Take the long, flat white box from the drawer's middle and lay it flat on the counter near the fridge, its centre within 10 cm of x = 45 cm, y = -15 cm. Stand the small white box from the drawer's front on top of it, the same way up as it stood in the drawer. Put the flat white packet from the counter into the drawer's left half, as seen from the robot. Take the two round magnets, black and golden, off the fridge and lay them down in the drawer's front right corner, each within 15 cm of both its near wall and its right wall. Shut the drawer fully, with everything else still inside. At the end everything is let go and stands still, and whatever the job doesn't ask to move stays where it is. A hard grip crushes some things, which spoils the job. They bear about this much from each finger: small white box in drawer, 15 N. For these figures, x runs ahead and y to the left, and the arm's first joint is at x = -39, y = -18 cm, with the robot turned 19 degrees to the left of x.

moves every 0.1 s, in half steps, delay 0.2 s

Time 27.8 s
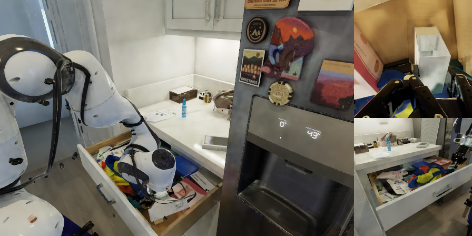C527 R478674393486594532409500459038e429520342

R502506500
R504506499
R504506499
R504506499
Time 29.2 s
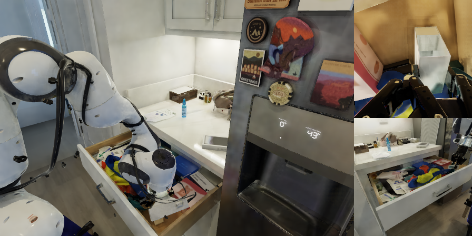C527 R479675394486594531409500459038e429520342

R500484500
R502468502
R509424506
R512382510
R524346525506514501500
R526326535508524503500
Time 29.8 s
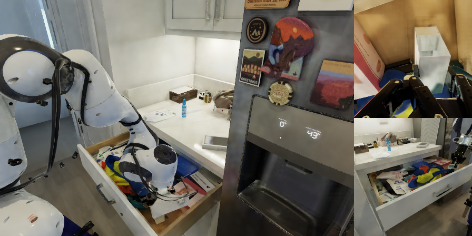C527 R482670394487595527410500457038e427519337

R537320543510534504500
R550322549507540505500
R559330555503544505500
R565338558501546504500
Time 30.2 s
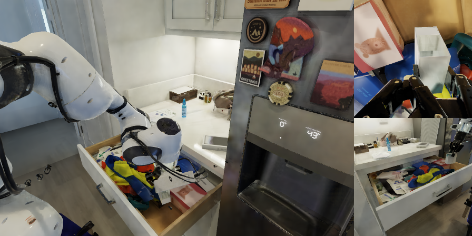C527 R488649401491594532405502468038e422516323

R574358566499546504500
R583378571497548506500
R598412580495550505500
R614442591493552507500
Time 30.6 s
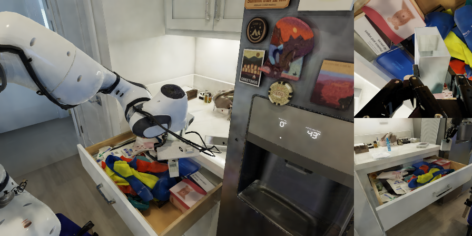C527 R499621414500593537400503494038e418515319

R630480604493552507500
R642506614491552506500
R651522622491554506500
R658526627491556505500
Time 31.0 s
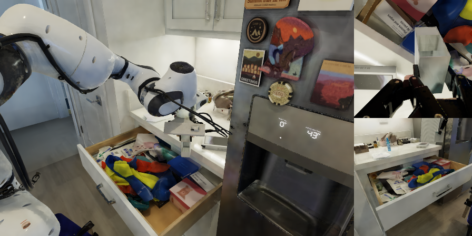C527 R515612428509593537402501520038e424517330

R660524630493556505500
R662520630493556503500
R646524617493548503500
R635528601493540503500
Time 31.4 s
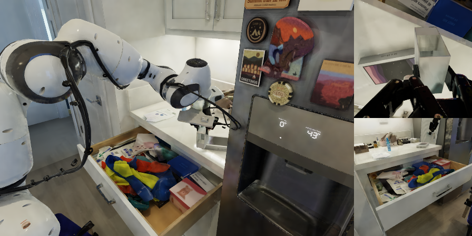C527 R535614447517593532412500547038e436525350

R607538574493526503500
R586546554495514503500
R562546531495508503500
R542540517497504504500
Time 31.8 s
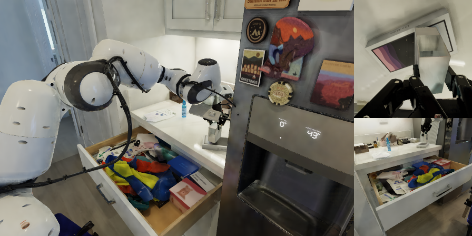C527 R550619460522593528420501560038e445537365

R525528508499504506500
R514516502499502506500
R508508499501502506500
R505508497501502506500
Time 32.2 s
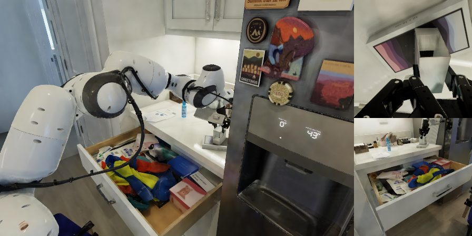C527 R555624463523593527420503560038e449543369

R505506497501502506500
R505506497501502506500
R505506497501502506518
R503506496501502506518
R503506496499502504515
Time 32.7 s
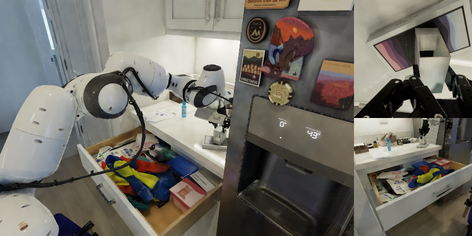C527 R555624463523594527421502561041e450544369

R500502500500502502506
hold
R497498504
hold
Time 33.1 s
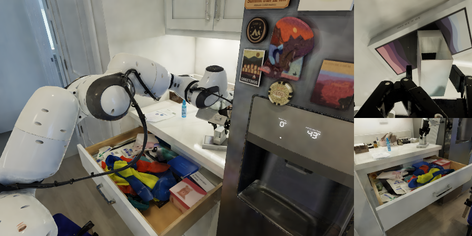C527 R556625462521594527421500561056e451545369

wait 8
R495488493
R490476488
R478444474
R466414460
R445388431505502495500
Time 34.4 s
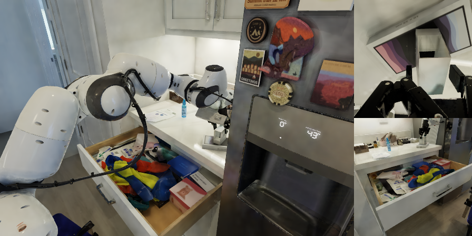C527 R556623462522594527421500562056e449543368

R427376404512504488500
R408374378520508481500
R394378362525510476500
R380384353527510474500
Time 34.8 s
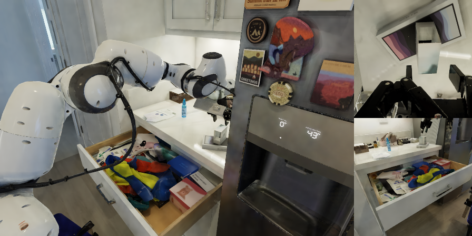C527 R553605455527591531423501564056e442533359

R370390351529510475500
R369392353531508473500
R375392358533508471500
R388388365536506470500
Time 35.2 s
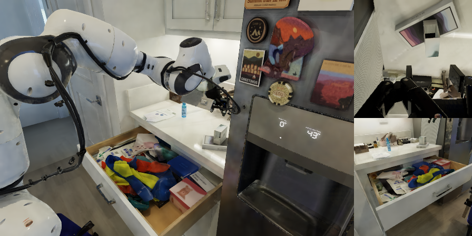C527 R544588439540583538428503570056e429520339

R403382369536506468500
R422376375535504463512
R440372380533504461512
R459368385532506459509
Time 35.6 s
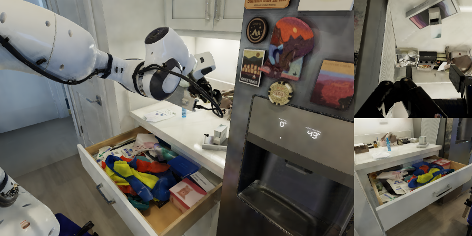C527 R534569420554569548433501575058e414515312

R475366390532506457500
R492362395532506457500
R503360401530506455500
R513360405528506454500
